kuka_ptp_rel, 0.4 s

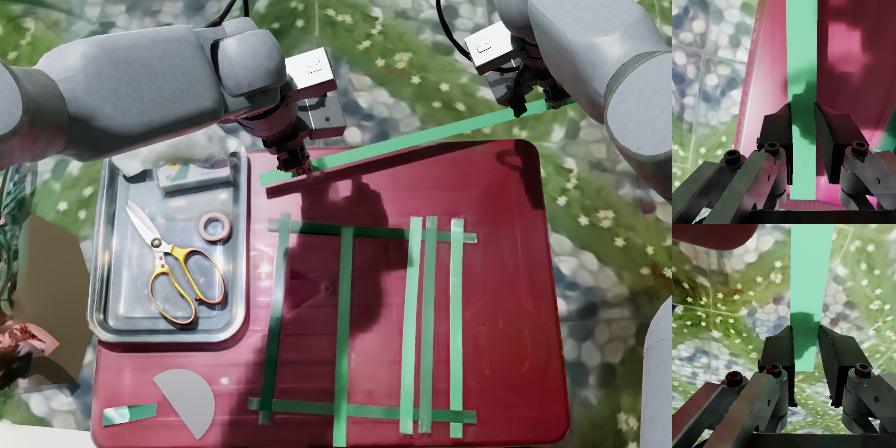R joints 20 75 -111 33 25 -5 -56, 649 -345 37, 9 -32 -94, 97 26 0, 18. L joints -26 -81 104 -62 -76 29 26, 555 12 37, 5 -21 -98, -97 -24 0, 18. Camera 96 -20 1033, 35 -1 -94, -2 -100 0

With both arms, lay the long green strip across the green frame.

R: PTP_REL {A1 -0.02, A2 -0.08, A3 0.25, A4 0.06, A5 -0.23, A6 -0.03, A7 -0.06}
R: GRIP(14.9)
L: PTP_REL {A1 0.05, A2 -0.02, A3 0.01, A4 -0.21, A5 0.08, A6 0.17, A7 -0.14}
L: GRIP(13.5)
